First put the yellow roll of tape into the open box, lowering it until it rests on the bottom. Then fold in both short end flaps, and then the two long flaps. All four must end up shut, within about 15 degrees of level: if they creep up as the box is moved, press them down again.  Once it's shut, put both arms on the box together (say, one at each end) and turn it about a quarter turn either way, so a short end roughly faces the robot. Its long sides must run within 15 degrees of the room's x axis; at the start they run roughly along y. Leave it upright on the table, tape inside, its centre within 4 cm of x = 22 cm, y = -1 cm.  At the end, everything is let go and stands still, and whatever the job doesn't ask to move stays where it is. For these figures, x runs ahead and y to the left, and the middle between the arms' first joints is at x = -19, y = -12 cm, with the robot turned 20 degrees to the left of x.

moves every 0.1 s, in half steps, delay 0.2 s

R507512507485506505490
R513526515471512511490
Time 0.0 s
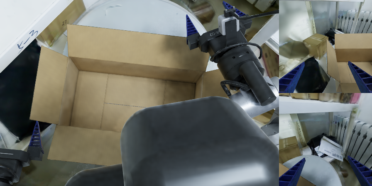C579 R545705348466525590593498536104e594698226 L424710274508529595600502491104e429646156

R513520519471514513485
R515524519469516514490
R514524521469516514485e504500570
R514524521469514512489e512494574
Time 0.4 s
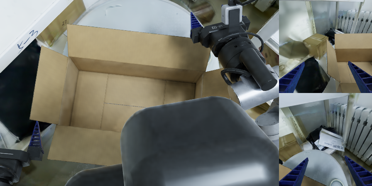C579 R548711350471541586596511527087e592700234 L424710274508529595600502491104e429646156

R515526519467512510485
R516524520467514512490
R516522520471514511486
R513518517476512509490
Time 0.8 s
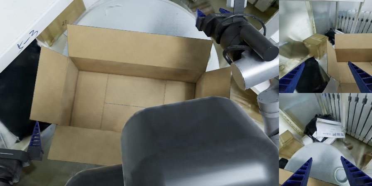C579 R550717353475559577596526512068e591700248 L424710274508529595600502491104e429646156

R510516512480508508494
R506506509491504504500e509490524
R507506507491504502490e511490518
R505510505487504504490
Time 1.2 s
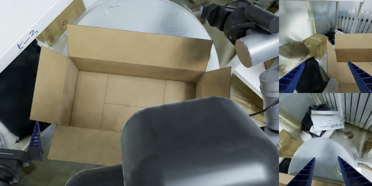C579 R553720356476569568594533500056e590698257 L424710274508529595600502491104e429646156

R507510507487506506495
R507510507487508506500
R507510507487506504500
R505506505493502503500
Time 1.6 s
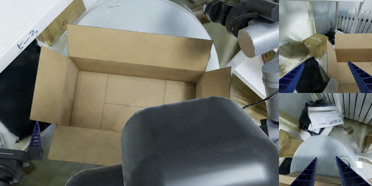C579 R554723357476574562593536493047e590696262 L424710274508529595600502491104e429646156

R504502503
hold
hold
hold
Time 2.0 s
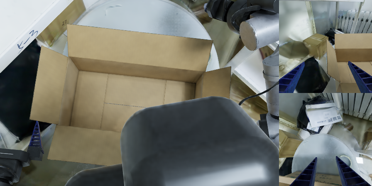C579 R554724358476576560592537490047e590695264 L424710274508529595600502491104e429646156

R512528502494506499500
R522556502486510497500
R513546498488508498500
R510544500490508498500
R514558501488508500500
R510544500490506500500
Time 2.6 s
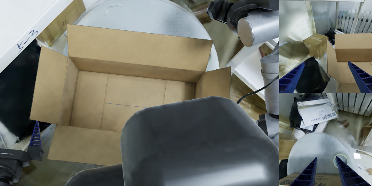C579 R558732358481581555592534482047e589696265 L424710274508529595600502491104e429646156

R513544498490506500500
R515558499486510499500
R511544496490508498500
R507540495490506500500
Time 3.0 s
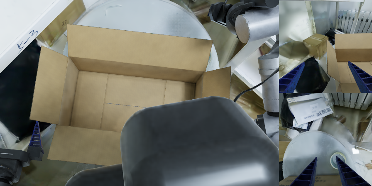C579 R562743358484585550591532474047e588695266 L424710274508529595600502491104e429646156

R514558491486508499500
R510542492490506500500
R505542487487504502500e504494509
R507556483484506501500e502492513
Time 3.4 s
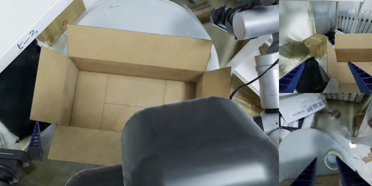C579 R565753357488589543590528467047e587695267 L424710274508529595600502491104e429646156

R514564470480508500500
R507560463481506502500
R501536476489504504500
R500530471487502504500
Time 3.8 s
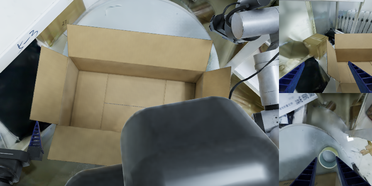C579 R567764352489594533588525459047e587694269 L424710274508529595600502491104e429646156

R497534463485502505500
R497534463485502503500
R496526467487502504500
R493520472489500504500
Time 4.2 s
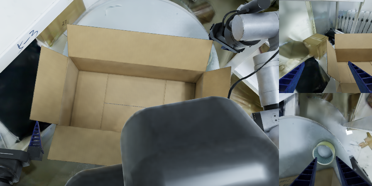C579 R568771346487596524587523455047e586694269 L424710274508529595600502491104e429646156

R494516478491500502500
R495512483493500503500
R494508487
R494508487495502503500
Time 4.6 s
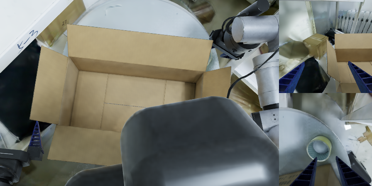C579 R567776340485597517586521453047e586694269 L424710274508529595600502491104e429646156

R495510485493502503500
R497510485
R494506491496500501500e508496502
R495504493e508496502
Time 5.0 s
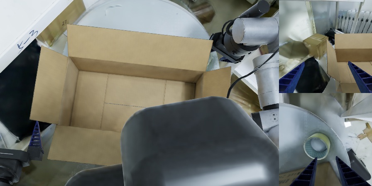C579 R567777338484598514585521452047e586694269 L424710274508529595600502491104e429646156

hold
hold
hold
R496526499498498500500
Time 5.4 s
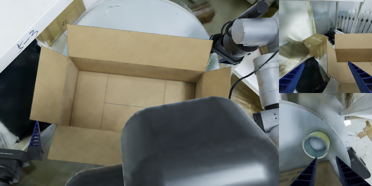C579 R567778336483598512585520451047e586694270 L424710274508529595600502491104e429646156

R494546499496498499500
R493548493492500498500
R495526497
R494522499
R496524499
